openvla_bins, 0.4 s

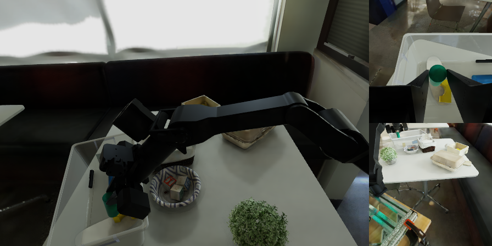R -163 162 461, -68 69 23, -29 -54 79, 26. Camera 523, -7 -83 -56

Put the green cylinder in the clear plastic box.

129 143 138 128 132 122 70
